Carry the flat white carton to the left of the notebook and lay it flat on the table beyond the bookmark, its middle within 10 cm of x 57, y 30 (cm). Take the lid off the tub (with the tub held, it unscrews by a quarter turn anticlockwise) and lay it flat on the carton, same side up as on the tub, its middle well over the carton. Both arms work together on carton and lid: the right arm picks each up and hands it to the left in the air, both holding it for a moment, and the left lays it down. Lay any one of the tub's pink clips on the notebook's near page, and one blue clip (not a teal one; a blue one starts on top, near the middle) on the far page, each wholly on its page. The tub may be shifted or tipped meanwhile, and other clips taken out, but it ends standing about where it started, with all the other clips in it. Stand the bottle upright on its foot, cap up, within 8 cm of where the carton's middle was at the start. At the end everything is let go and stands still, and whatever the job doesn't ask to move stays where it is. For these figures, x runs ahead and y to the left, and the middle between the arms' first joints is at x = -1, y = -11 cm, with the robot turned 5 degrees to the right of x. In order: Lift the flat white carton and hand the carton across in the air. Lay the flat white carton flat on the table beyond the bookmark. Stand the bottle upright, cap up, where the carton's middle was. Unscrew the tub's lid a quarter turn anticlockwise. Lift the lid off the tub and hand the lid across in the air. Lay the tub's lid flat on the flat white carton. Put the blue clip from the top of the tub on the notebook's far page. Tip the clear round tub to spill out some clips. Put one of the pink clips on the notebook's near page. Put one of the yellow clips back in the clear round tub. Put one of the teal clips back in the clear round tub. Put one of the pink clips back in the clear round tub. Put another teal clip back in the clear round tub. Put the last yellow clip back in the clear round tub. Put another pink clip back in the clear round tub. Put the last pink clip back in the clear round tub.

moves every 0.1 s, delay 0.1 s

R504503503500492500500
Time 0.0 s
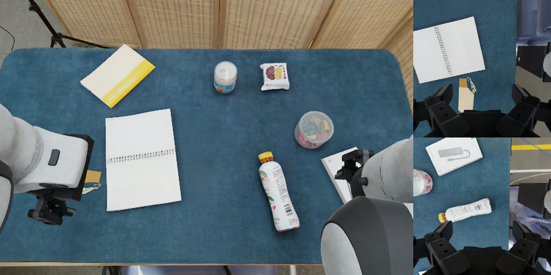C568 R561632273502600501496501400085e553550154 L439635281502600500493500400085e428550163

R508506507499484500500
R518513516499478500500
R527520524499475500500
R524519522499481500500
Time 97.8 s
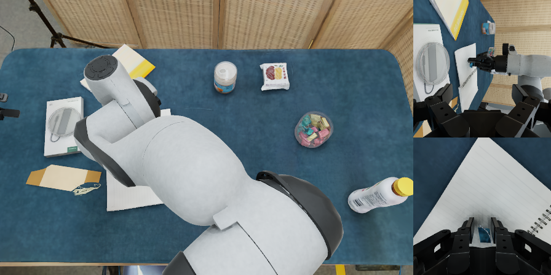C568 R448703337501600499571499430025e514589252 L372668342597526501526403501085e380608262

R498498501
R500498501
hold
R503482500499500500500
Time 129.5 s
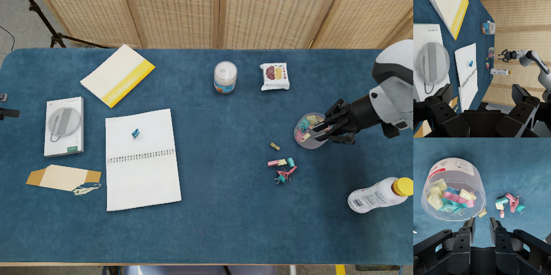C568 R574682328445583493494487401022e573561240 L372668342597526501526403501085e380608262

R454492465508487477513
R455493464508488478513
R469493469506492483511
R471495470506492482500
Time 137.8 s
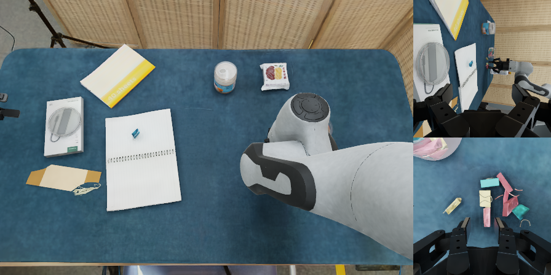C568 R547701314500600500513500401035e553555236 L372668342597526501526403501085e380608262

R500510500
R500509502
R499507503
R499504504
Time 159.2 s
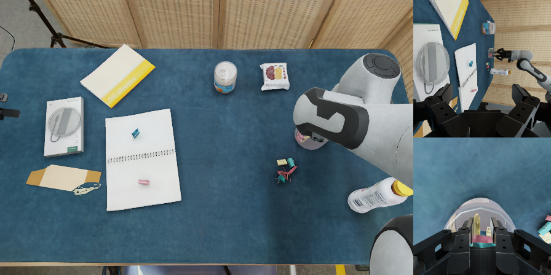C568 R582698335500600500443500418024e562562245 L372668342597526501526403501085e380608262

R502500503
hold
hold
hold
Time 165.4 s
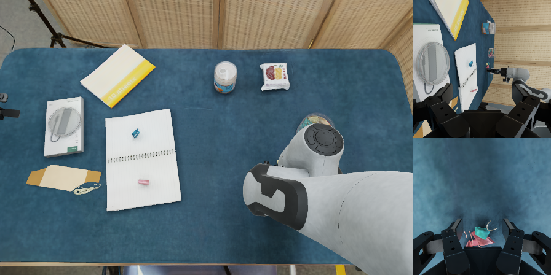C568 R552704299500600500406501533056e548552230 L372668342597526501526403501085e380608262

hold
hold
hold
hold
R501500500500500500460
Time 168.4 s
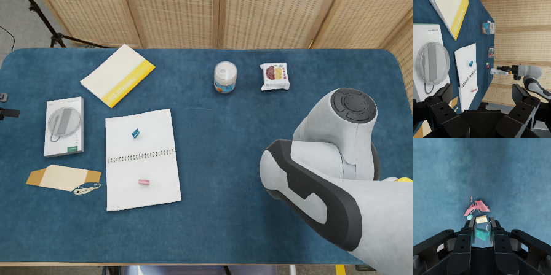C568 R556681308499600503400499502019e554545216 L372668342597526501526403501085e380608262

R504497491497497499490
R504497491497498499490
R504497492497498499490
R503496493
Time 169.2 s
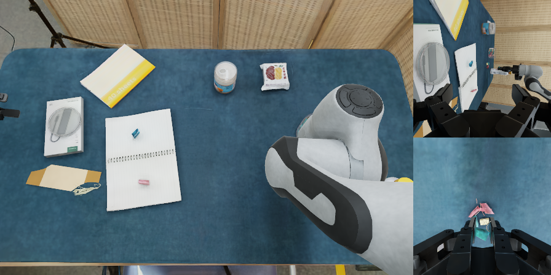C568 R558680305500600499400500499019e555545214 L372668342597526501526403501085e380608262

R498500500
hold
R500502499
R500502499
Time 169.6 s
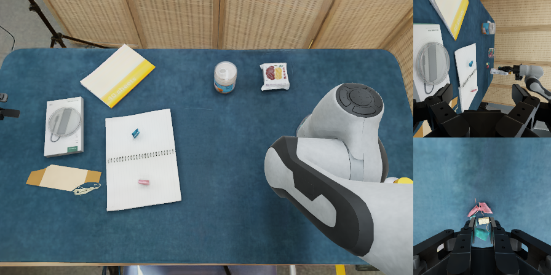C568 R557680305500600499400500499019e555545214 L372668342597526501526403501085e380608262

R500502499
R500502499
R500502499
R500502499
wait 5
R510496512501495500490
R520492523501489500490
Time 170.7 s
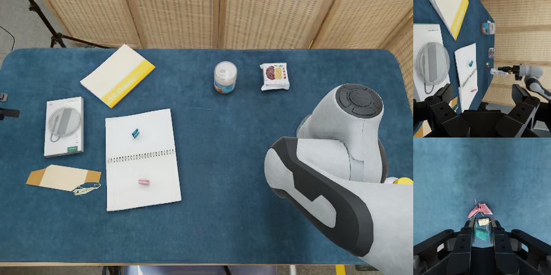C568 R557680305500600499400500498019e555545214 L372668342597526501526403501085e380608262

R525490529501486500490
R531490536500482500490
R533492539499480500490
R528495536498482500490
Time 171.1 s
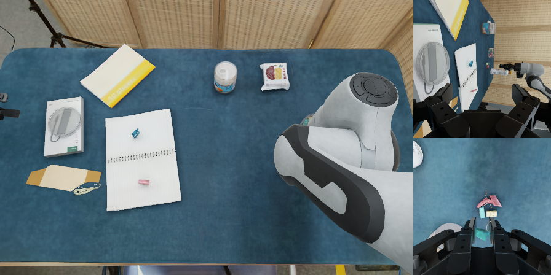C568 R565676312501600501402501483019e556545217 L372668342597526501526403501085e380608262

R528500538498481501490
R528504540498479501490
R521505533498483502490
R522510533498481502490
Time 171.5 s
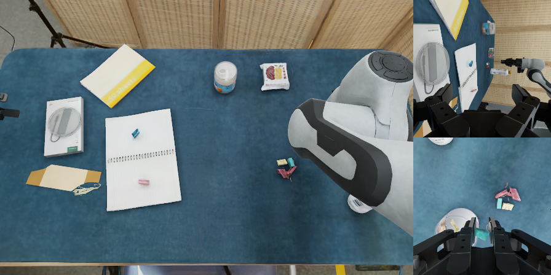C568 R574675321502600501406502465019e556548223 L372668342597526501526403501085e380608262

R522514533499478502490
R521522533499475502490
R519529533499474503490
R513535528499480503490
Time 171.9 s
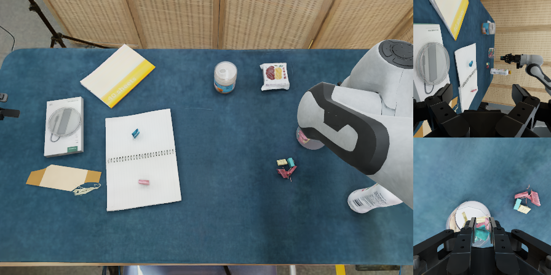C568 R581679327503600500417502445019e556552231 L372668342597526501526403501085e380608262

R507537524499487503490
R503534520500492503490
R500526518501495502490
R499521516502497503490
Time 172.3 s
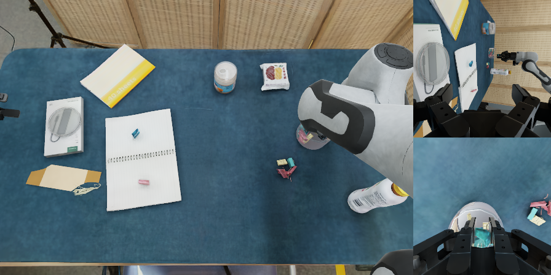C568 R584688330502600498423500436019e557557238 L372668342597526501526403501085e380608262

R498516514503498503490
R500500500500500500490
hold
hold
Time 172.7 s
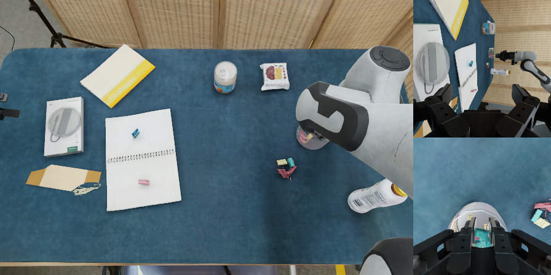C568 R584690330503600498423501436019e557558240 L372668342597526501526403501085e380608262

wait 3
R499498503501500501490
R499498507
R498497510502499502490
R498497513503498503490
R498502512502498503490
R498508510502499503490
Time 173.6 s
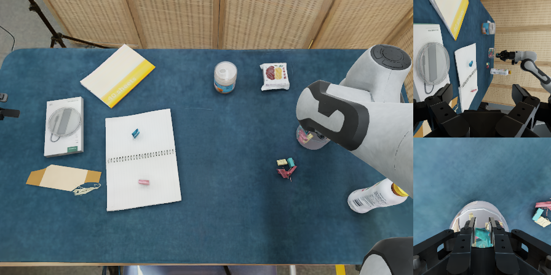C568 R584689332503600499423501436019e557558240 L372668342597526501526403501085e380608262

R498509508501499503490
R498513508501499503490
R498514509502499503490
R498515510502499503490
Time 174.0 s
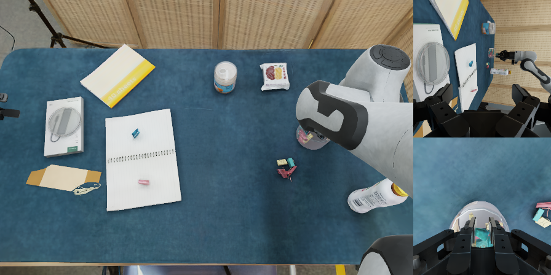C568 R584690331503600498423501436019e556559241 L372668342597526501526403501085e380608262

R498515510502499503490
R498516510502499503490
R498516511503499503490
R499513511503499503490
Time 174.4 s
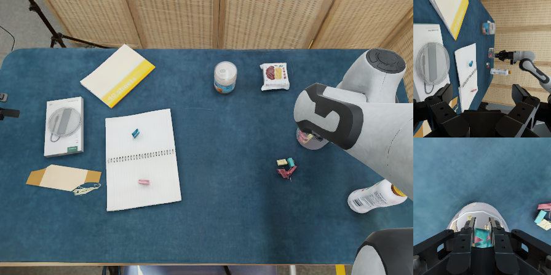C568 R584693331503600498423501436019e556560242 L372668342597526501526403501085e380608262

R499510511503499503490
R499507510502499503490
R498506510502499503490
R498506509502499503490
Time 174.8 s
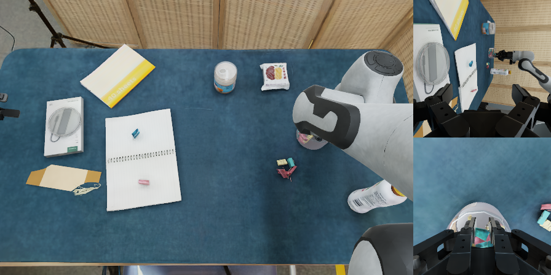C568 R584694331503600498423501436019e557560243 L372668342597526501526403501085e380608262

R498506509502499503490
R499505509502499503490
R500504506
R501502504
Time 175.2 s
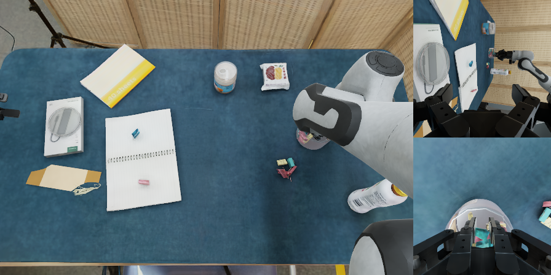C568 R583695333500600500424500435019e557561244 L372668342597526501526403501085e380608262

hold
hold
R498499500
R499499499
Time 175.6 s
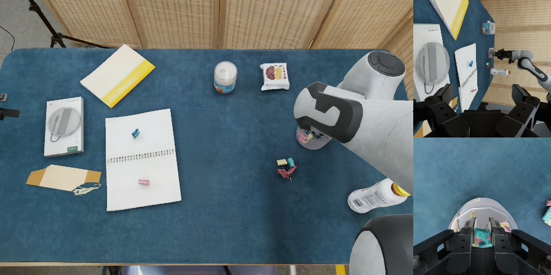C568 R584696334500600500424500435019e558562245 L372668342597526501526403501085e380608262

hold
hold
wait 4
R500499498500500500514
R500499498500500500507
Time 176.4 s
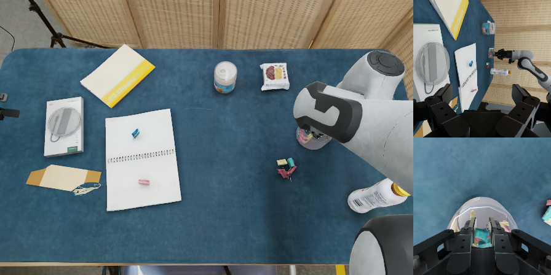C568 R583696334500600500424500435019e558562245 L372668342597526501526403501085e380608262

R500499498500500500507
hold
hold
hold
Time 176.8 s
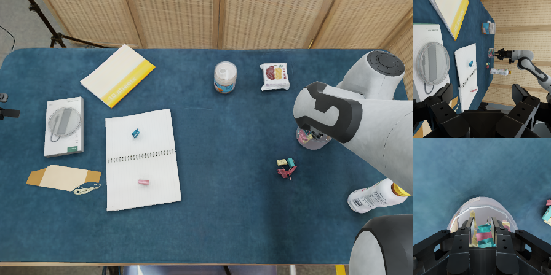C568 R583696334500600500424500435026e558562244 L372668342597526501526403501085e380608262

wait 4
R499479499
R499459499
R494451493500494500500
R488451485499487499500
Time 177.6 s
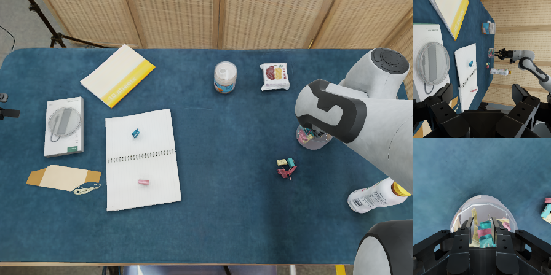C568 R583689335499600502424500435026e558559241 L372668342597526501526403501085e380608262

R482461477498480499500
R478473471497475498500
R476483468497473498500
R475488467497472498500
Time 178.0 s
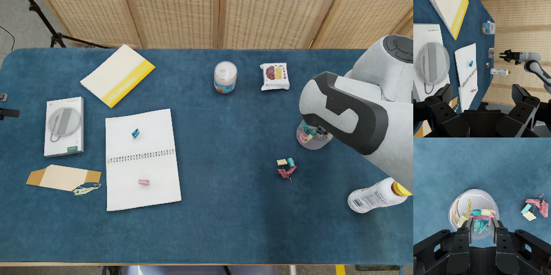C568 R578679330498600502439501420026e557553232 L372668342597526501526403501085e380608262

R474490466497471498500
R474491467498471498500
R474492468499471498529
R474494469499471498529
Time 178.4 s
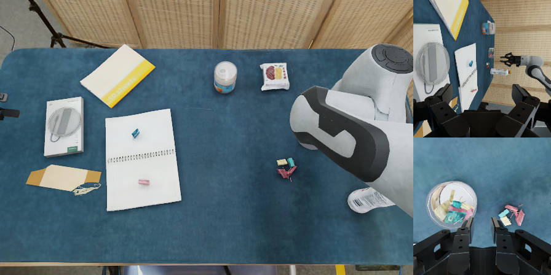C568 R570677322498600500464499407029e557549225 L372668342597526501526403501085e380608262

R476496471500471497526
R477499474500471497517
R479501476501471497508
R481503478501471498500
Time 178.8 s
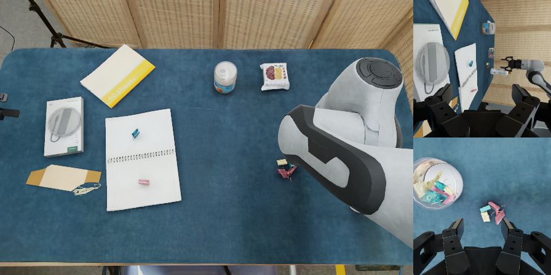C568 R563677314498600499491499400054e556546219 L372668342597526501526403501085e380608262

R484506481501471498500
R486507483501471498500
R488509487501471498500
R490511489501471497500
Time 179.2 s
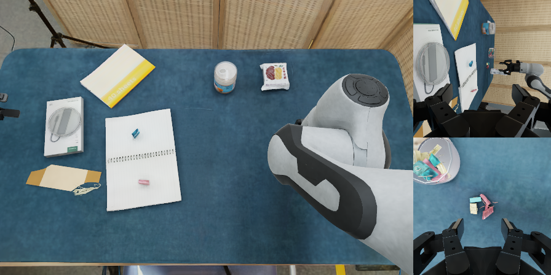C568 R558680308498600499519500402054e555545216 L372668342597526501526403501085e380608262

R491519491501475497500
R492528492501479498500
R495535496500486498500
R497539500500491498500
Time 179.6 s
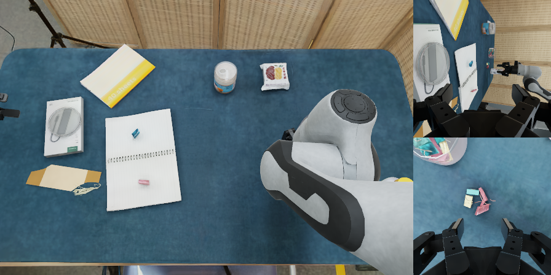C568 R555685304498600500539501408054e555546217 L372668342597526501526403501085e380608262

R498536504499495498500
R498533506499497499500
R498528507
R497521508
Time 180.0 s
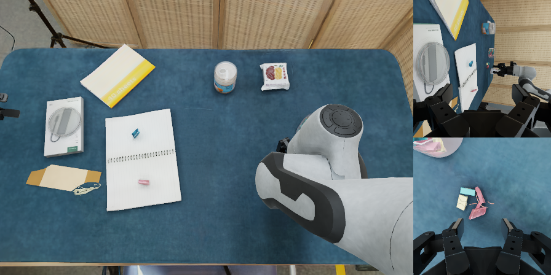C568 R555694303499600500542500409054e554548223 L372668342597526501526403501085e380608262

R497518509
R497516509
R497516510
R498516510
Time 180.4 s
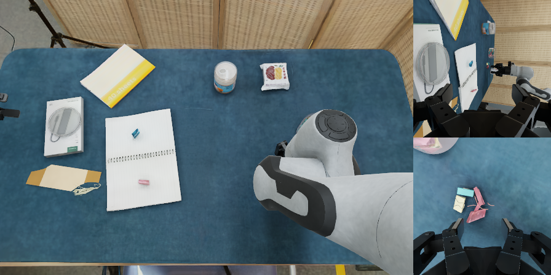C568 R555697303500600500543500410054e553549226 L372668342597526501526403501085e380608262

R498517510
R498517510
R498515510
R498512511
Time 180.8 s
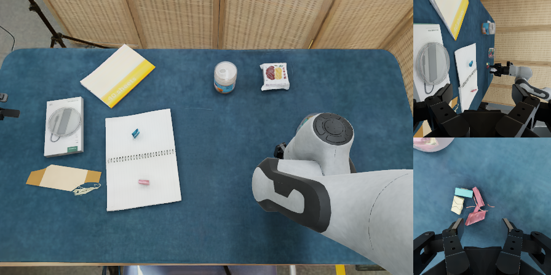C568 R555700302500600500543500410054e553550228 L372668342597526501526403501085e380608262

R498509511
R498507511
R498507511
R498506511
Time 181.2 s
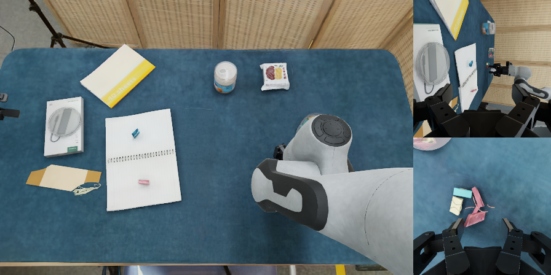C568 R555701303500600500543500410054e553551230 L372668342597526501526403501085e380608262

R498506510
R499506507
R500504504
R501502501
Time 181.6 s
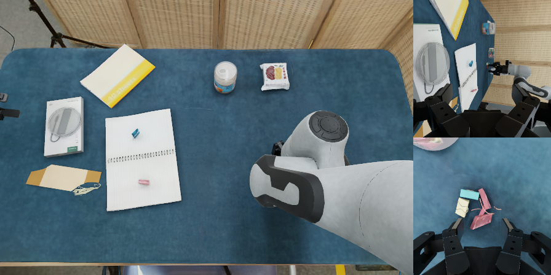C568 R555702305500600500543500410054e553552232 L372668342597526501526403501085e380608262

hold
R500498499
R500497498
R500497498
R500497498
R500497498
R500497498
R500497498
R500497498
R500497498500500500460
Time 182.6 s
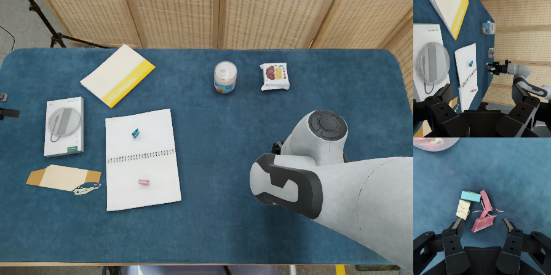C568 R555703306500600500543500410054e553553233 L372668342597526501526403501085e380608262

R500498498500500500460
R500499497500500500460
R500500496500500500460
R500501496500500499467
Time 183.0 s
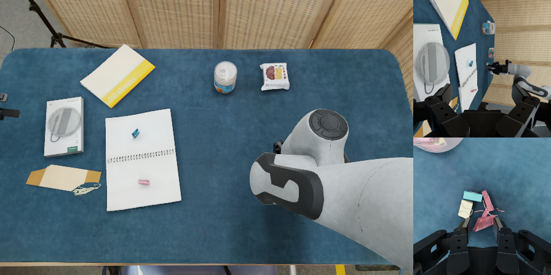C568 R555702306499600500543501410023e553552232 L372668342597526501526403501085e380608262

R500502496499500499477
R500501498500500499485
R500503499499500499487
R500504499499500499488
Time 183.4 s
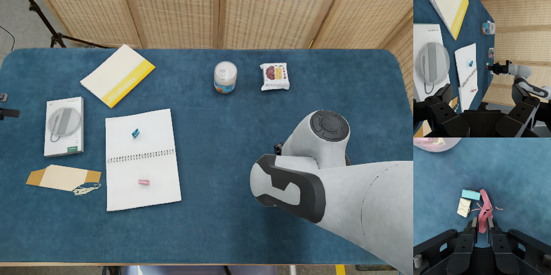C568 R555701305499600501543501410012e553552230 L372668342597526501526403501085e380608262

R500505499499500499488
R500505499499500499488
R500505499
R500505499
R500505499
R501505499
R501505499
R500505499
R501494499
R501483499
R504464503499503499490
R508447508500507499490
R516441518500514499490
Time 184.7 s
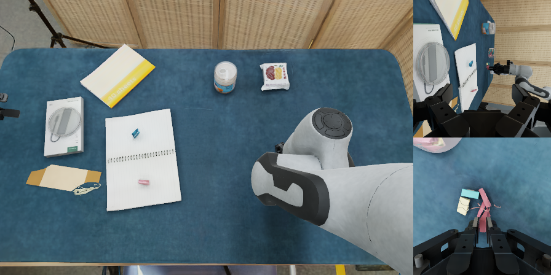C568 R555696305499600499542500409010e554550227 L372668342597526501526403501085e380608262

R522441526501520499490
R528452533501523499490
R532464536500524498490
R527477531499520498490
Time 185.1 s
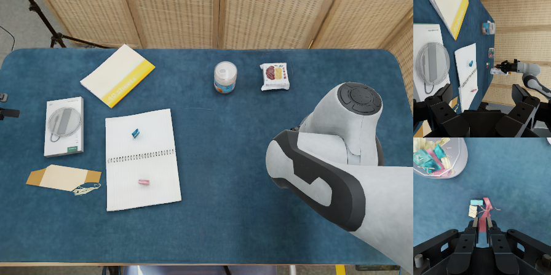C568 R562681312498600501523501403010e556547220 L372668342597526501526403501085e380608262

R529485533499520498490
R531491537499521498490
R528495534499518498490
R530499538498519499490
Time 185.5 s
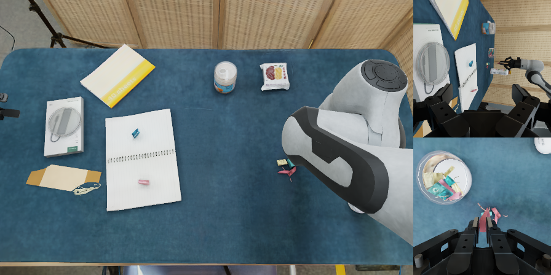C568 R569677318499600501505501400010e557547222 L372668342597526501526403501085e380608262

R530502538498520499490
R526502536498519500490
R523505534499518500490
R519506531499517500490
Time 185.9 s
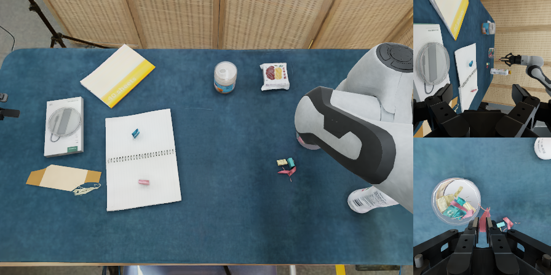C568 R577677325500600501488501401010e558550228 L372668342597526501526403501085e380608262

R516506528499516500490
R513505525499515500490
R509503521499511500490
R508504518500509500490
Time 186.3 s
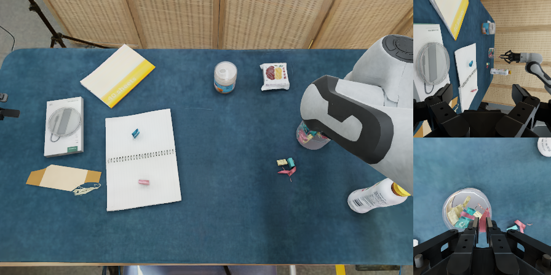C568 R581679330500600500476500403010e558553232 L372668342597526501526403501085e380608262

R506505517500507501490
R507506516500507501490
R507507516500507500490
R508507516500507500490
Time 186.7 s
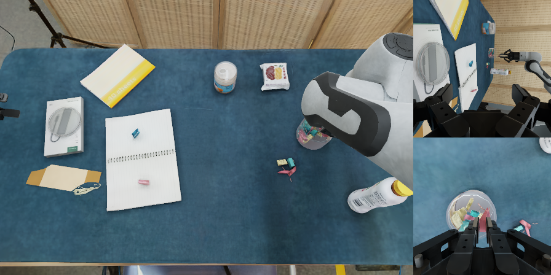C568 R582680331500600500472500404010e558554235 L372668342597526501526403501085e380608262

R506506516500506500490
R505504515500505500490
R504502514500504500490
R503500512500503500490
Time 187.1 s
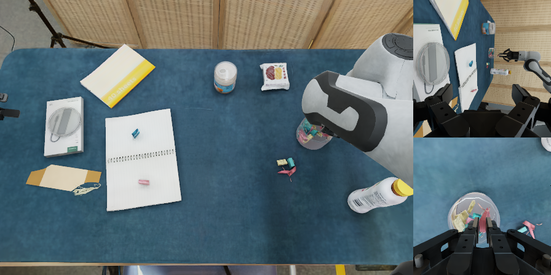C568 R583682332500600499469500405010e558555236 L372668342597526501526403501085e380608262

R503499512501503500490
R503499511501503500490
R502500509
R502501506
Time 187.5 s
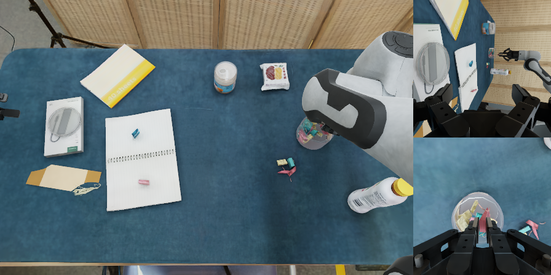C568 R583681335500600501467501405010e558556237 L372668342597526501526403501085e380608262

R501501503
hold
hold
hold
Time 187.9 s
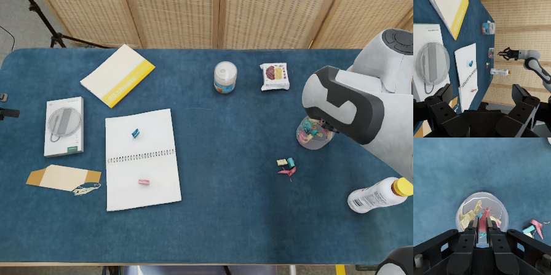C568 R584682336500600500467500406010e558557238 L372668342597526501526403501085e380608262

R499499498
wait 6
R500508497
R500515496
R501521495
R501520496
R502520499
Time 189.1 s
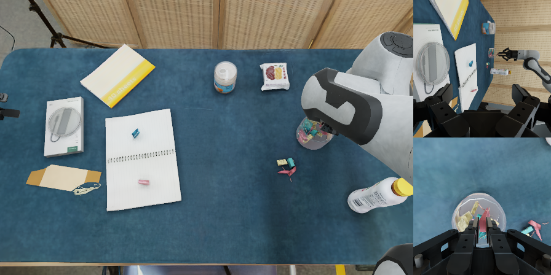C568 R583685334500600498466498406010e558557239 L372668342597526501526403501085e380608262

R502518502
R501516503
R501516503
R501513503
